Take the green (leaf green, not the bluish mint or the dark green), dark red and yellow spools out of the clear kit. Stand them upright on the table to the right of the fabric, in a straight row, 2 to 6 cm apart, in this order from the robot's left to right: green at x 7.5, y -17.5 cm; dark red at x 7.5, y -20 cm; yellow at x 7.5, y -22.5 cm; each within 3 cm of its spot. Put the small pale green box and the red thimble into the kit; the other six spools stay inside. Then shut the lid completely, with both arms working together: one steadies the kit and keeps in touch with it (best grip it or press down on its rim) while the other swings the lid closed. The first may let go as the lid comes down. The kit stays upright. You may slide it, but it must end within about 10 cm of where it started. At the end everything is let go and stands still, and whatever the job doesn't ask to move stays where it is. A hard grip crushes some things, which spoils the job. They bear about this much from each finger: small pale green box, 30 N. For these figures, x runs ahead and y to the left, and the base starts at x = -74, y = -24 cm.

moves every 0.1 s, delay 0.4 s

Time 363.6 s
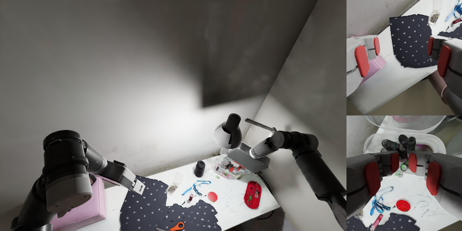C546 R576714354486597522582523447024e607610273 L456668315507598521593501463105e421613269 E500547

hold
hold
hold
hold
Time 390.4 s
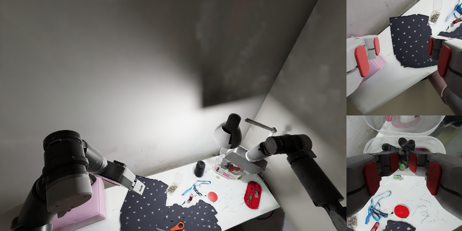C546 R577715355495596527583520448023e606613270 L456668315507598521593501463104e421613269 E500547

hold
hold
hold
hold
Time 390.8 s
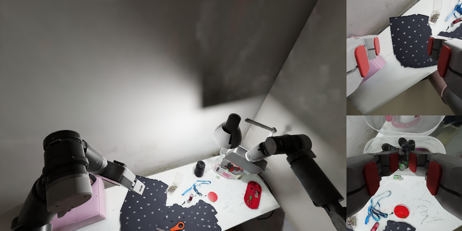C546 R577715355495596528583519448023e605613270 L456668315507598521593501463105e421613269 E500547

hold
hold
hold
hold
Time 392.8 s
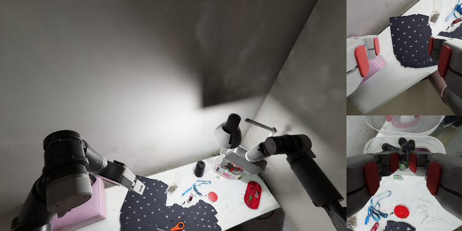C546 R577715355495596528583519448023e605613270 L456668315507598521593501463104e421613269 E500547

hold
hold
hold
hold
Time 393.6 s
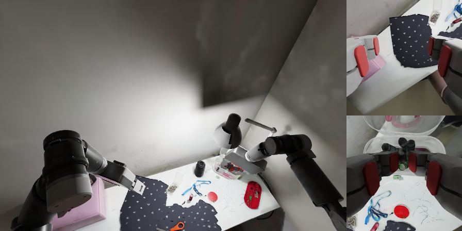C546 R577715355495596528583519448023e605613270 L456668315507598521593501463106e421613269 E500547

hold
hold
hold
hold
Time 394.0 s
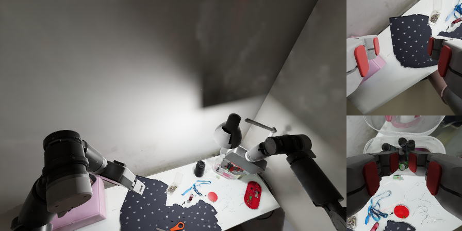C546 R577715355495596528583519448023e605613270 L456668315507598521593501463105e421613269 E500547

hold
hold
hold
hold
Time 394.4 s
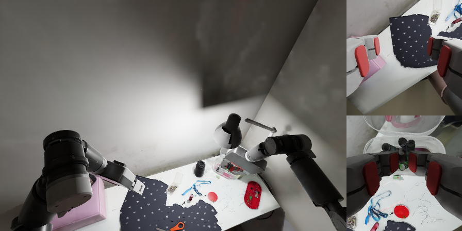C546 R577715355495596528583519448023e605613270 L456668315507598521593501463104e421613269 E500547

hold
hold
hold
hold
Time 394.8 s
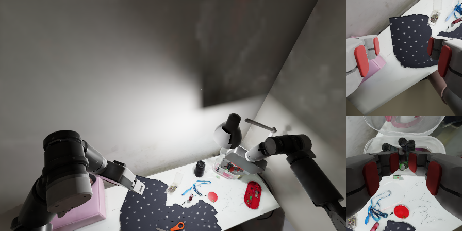C546 R577715355495596528583519448023e605613270 L456668315507598521593501463106e421613269 E500547

hold
hold
hold
hold
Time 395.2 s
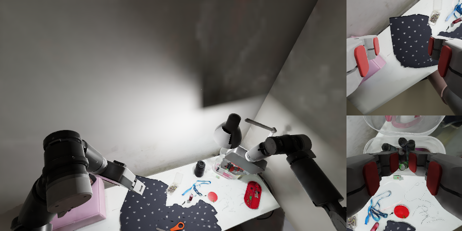C546 R577715355495596528583519448023e605613270 L456668315507598521593501463105e421613269 E500547

hold
hold
hold
hold
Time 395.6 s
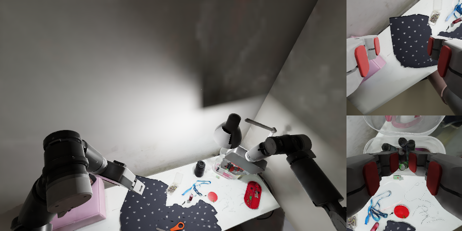C546 R577715355495596528583519448023e605613270 L456668315507598521593501463104e421613269 E500547

hold
hold
hold
hold
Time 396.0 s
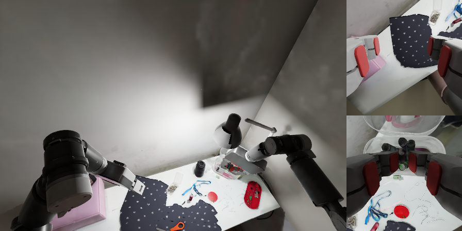C546 R577715355495596528583519448023e605613270 L456668315507598521593501463105e421613269 E500547

hold
hold
hold
hold
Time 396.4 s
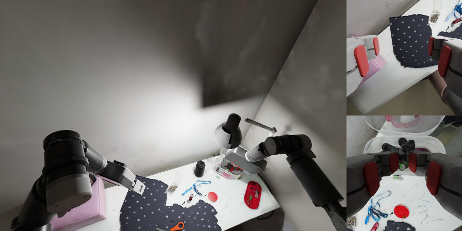C546 R577715355495596528583519448023e605613270 L456668315507598521593501463105e421613269 E500547

hold
hold
hold
hold
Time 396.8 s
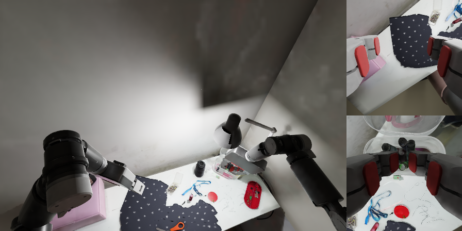C546 R577715355495596528583519448023e605613270 L456668315507598521593501463105e421613269 E500547

hold
hold
hold
hold
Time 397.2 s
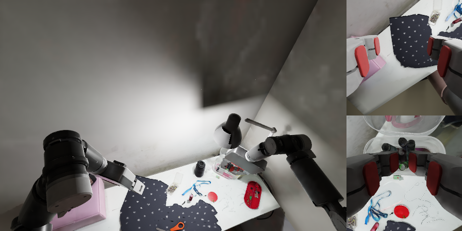C546 R577715355495596528583519448023e605613270 L456668315507598521593501463105e421613269 E500547

hold
R499500500501499500500
R498500499501497500500
hold
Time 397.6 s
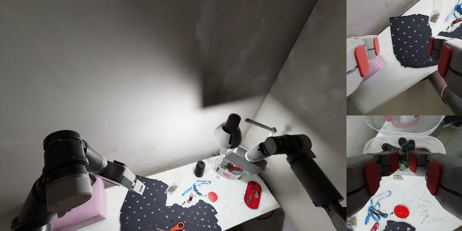C546 R577715355495596528583519448023e605613270 L456668315507598521593501463105e421613269 E500547

R499500499
R499500499
hold
hold
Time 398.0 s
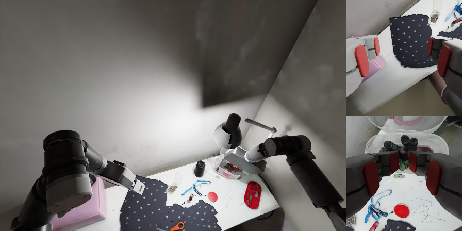C546 R576715355494596528584520450023e606613269 L456668315507598521593501463104e421613269 E500547

hold
hold
hold
hold
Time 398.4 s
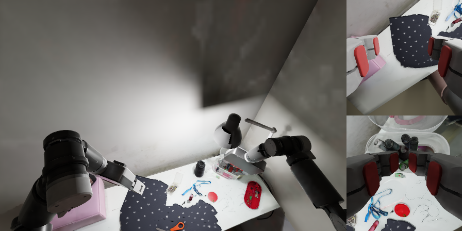C546 R575715354494596528584520450023e606613269 L456668315507598521593501463106e421613269 E500547

hold
hold
hold
R500500500500500500495
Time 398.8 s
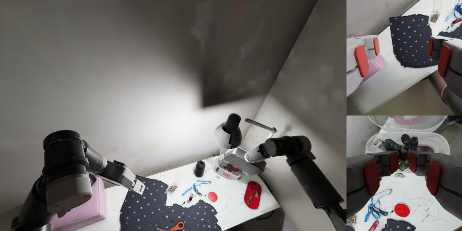C546 R575715354494596528584520450023e606613269 L456668315507598521593501463105e421613269 E500547

R500500500500500500495
hold
hold
hold
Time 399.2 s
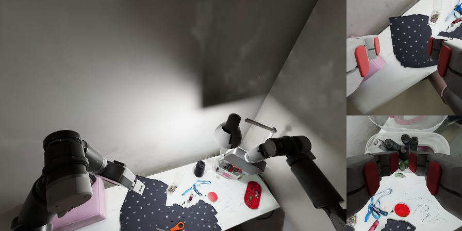C546 R575715354494596528584520450021e606613269 L456668315507598521593501463104e421613269 E500547

hold
hold
hold
hold
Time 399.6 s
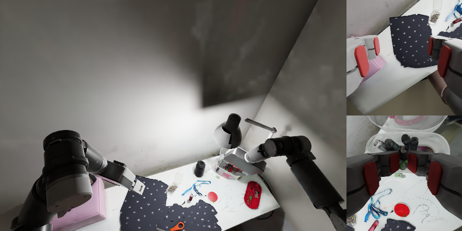C546 R575715354494596528584520450018e606613269 L456668315507598521593501463105e421613269 E500547

hold
hold
hold
hold
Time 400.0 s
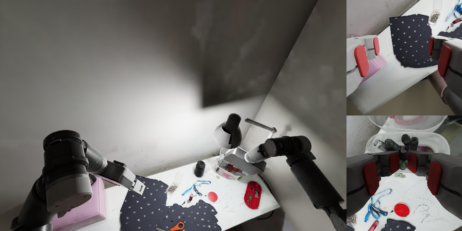C546 R575715354494596528584520450018e606613269 L456668315507598521593501463105e421613269 E500547

hold
hold
hold
hold
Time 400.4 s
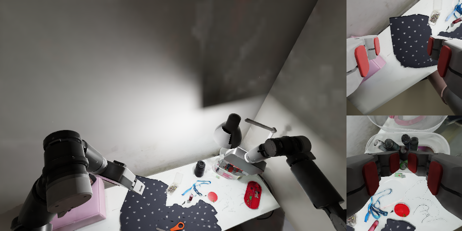C546 R575715354494596528584520450018e606613269 L456668315507598521593501463104e421613269 E500547

hold
hold
hold
hold
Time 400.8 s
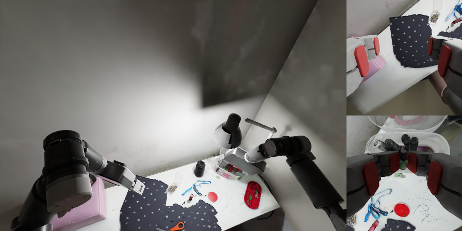C546 R575715354494596528584520450018e606613269 L456668315507598521593501463105e421613269 E500547

hold
hold
hold
hold
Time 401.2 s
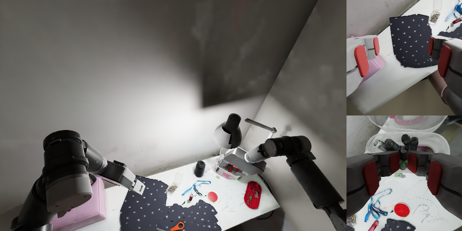C546 R575715354494596528584520450018e606613269 L456668315507598521593501463105e421613269 E500547

hold
hold
hold
hold
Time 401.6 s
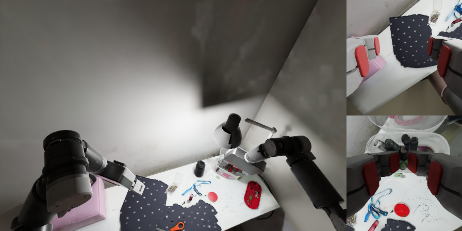C546 R575715354494596528584520450018e606613269 L456668315507598521593501463104e421613269 E500547

hold
hold
hold
hold
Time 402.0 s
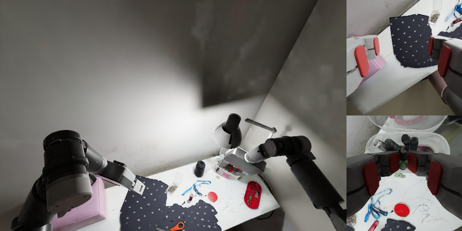C546 R575715354494596528584520450018e606613269 L456668315507598521593501463106e421613269 E500547

hold
hold
hold
hold
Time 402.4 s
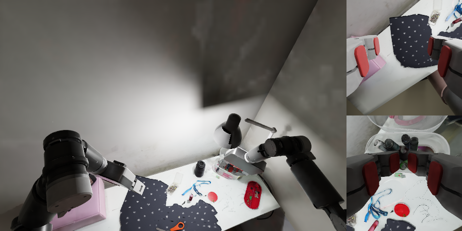C546 R575715354494596528584520450018e606613269 L456668315507598521593501463105e421613269 E500547

hold
hold
hold
hold
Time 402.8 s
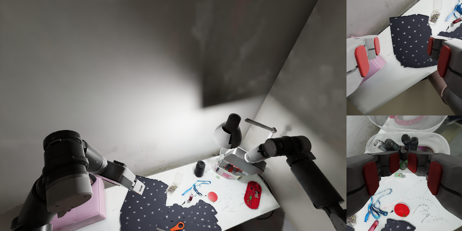C546 R575715354494596528584520450018e606613269 L456668315507598521593501463105e421613269 E500547

hold
hold
hold
hold
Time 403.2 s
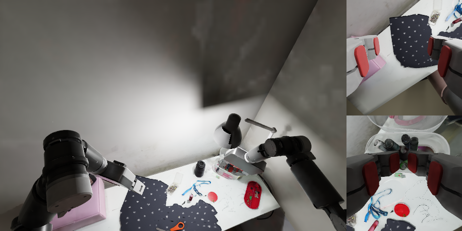C546 R575715354494596528584520450018e606613269 L456668315507598521593501463106e421613269 E500547

hold
hold
hold
hold
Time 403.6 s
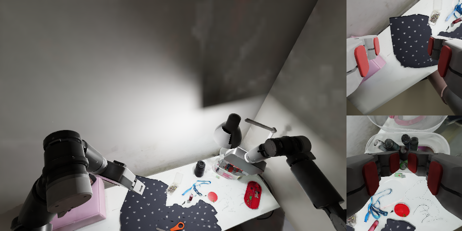C546 R575715354494596528584520450018e606613269 L456668315507598521593501463105e421613269 E500547

hold
hold
hold
hold
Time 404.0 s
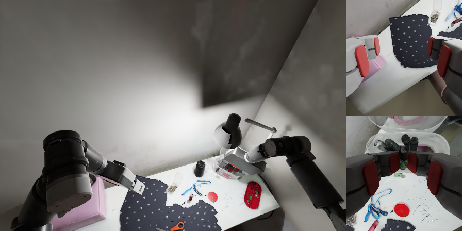C546 R575715354494596528584520450018e606613269 L456668315507598521593501463105e421613269 E500547

hold
hold
hold
hold
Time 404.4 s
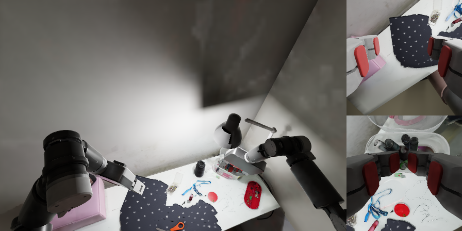C546 R575715354494596528584520450018e606613269 L456668315507598521593501463106e421613269 E500547

hold
hold
hold
hold
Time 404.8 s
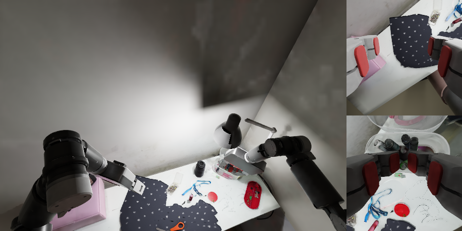C546 R575715354494596528584520450018e606613269 L456668315507598521593501463105e421613269 E500547

hold
hold
hold
hold
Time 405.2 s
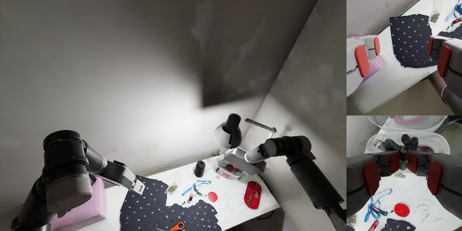C546 R575715354494596528584520450018e606613269 L456668315507598521593501463105e421613269 E500547

hold
hold
hold
hold
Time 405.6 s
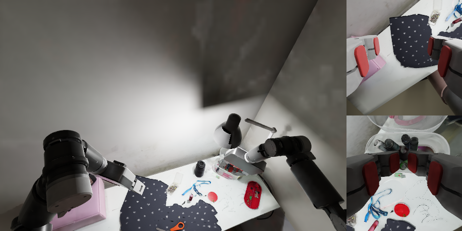C546 R575715354494596528584520450018e606613269 L456668315507598521593501463106e421613269 E500547

hold
hold
hold
hold
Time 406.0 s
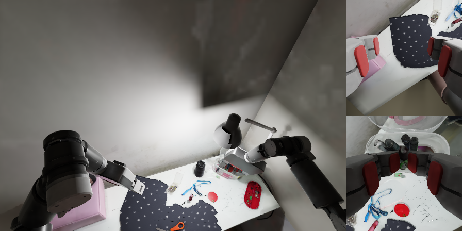C546 R575715354494596528584520450018e606613269 L456668315507598521593501463105e421613269 E500547

hold
hold
hold
hold
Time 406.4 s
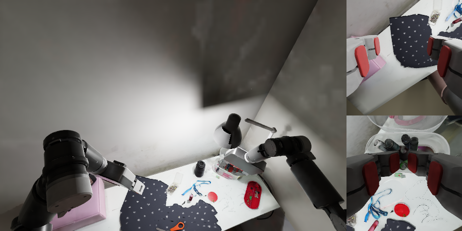C546 R575715354494596528584520450018e606613269 L456668315507598521593501463105e421613269 E500547

hold
hold
hold
hold
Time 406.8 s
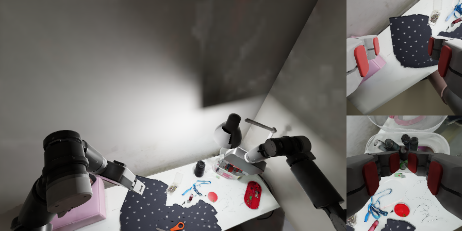C546 R575715354494596528584520450018e606613269 L456668315507598521593501463106e421613269 E500547

hold
hold
hold
hold
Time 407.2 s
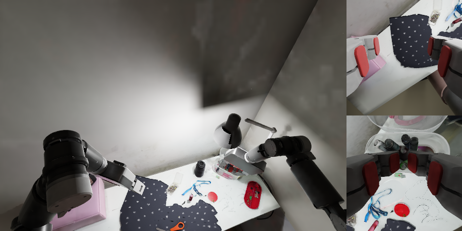C546 R575715354494596528584520450018e606613269 L456668315507598521593501463105e421613269 E500547

hold
hold
hold
hold
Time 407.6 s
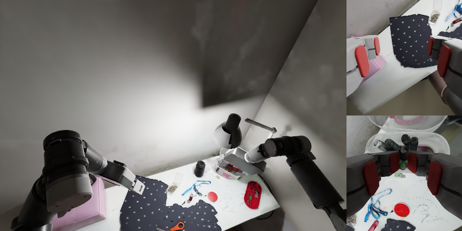C546 R575715354494596528584520450018e606613269 L456668315507598521593501463105e421613269 E500547

hold
hold
hold
hold
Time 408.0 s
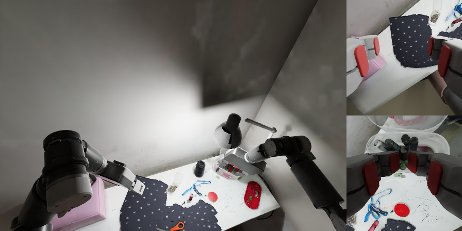C546 R575715354494596528584520450018e606613269 L456668315507598521593501463106e421613269 E500547

hold
hold
hold
hold
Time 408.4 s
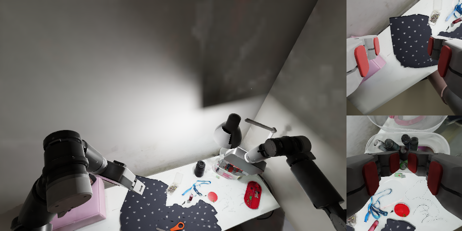C546 R575715354494596528584520450018e606613269 L456668315507598521593501463104e421613269 E500547

hold
hold
hold
hold
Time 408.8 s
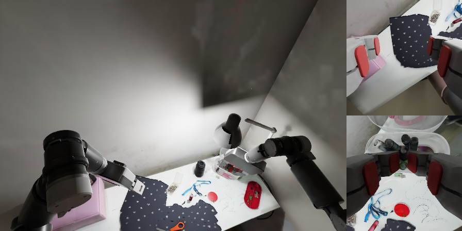C546 R575715354494596528584520450018e606613269 L456668315507598521593501463105e421613269 E500547

hold
hold
hold
hold
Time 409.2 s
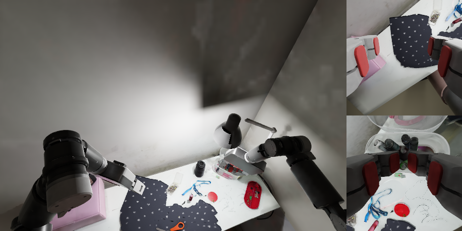C546 R575715354494596528584520450018e606613269 L456668315507598521593501463106e421613269 E500547

hold
hold
hold
hold
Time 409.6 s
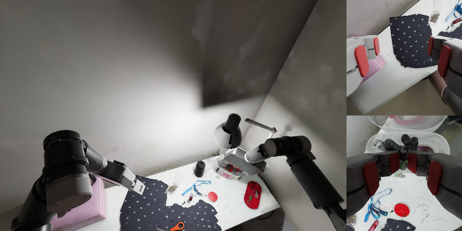C546 R575715354494596528584520450018e606613269 L456668315507598521593501463105e421613269 E500547

hold
hold
hold
hold
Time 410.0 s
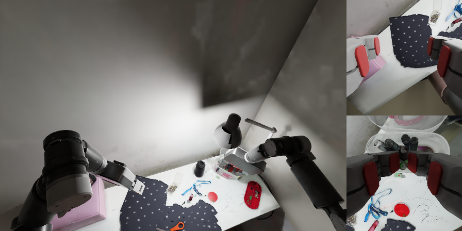C546 R575715354494596528584520450018e606613269 L456668315507598521593501463105e421613269 E500547

R500496500
R500492500
R500490501
R500489502
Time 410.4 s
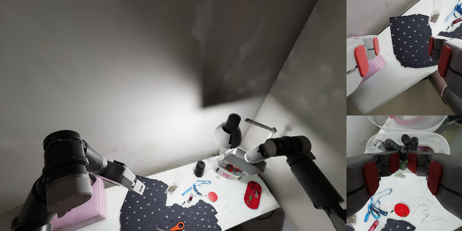C546 R575715354494596528584520450018e606613269 L456668315507598521593501463105e421613269 E500547

R500488501
R500486501
R501488501
R500488501
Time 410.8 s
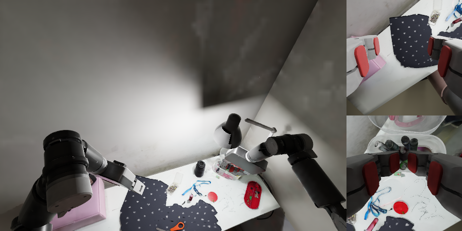C546 R576712353494596527585519450018e606613269 L456668315507598521593501463105e421613269 E500547

R500487500
R500486501
R500491501
R500491501
